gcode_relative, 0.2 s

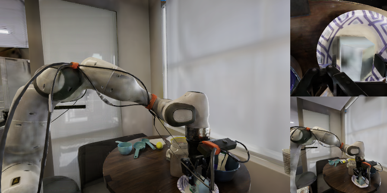R 581 -172 50, -1 -3 -100, -100 5 1, 66. Camera 167 -556 418, 45 89 -6, 89 -45 -3

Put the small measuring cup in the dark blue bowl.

G91 G1 X0.7 Y3.3 Z25.8 A0.0 B0.0 C0.0 S65.6
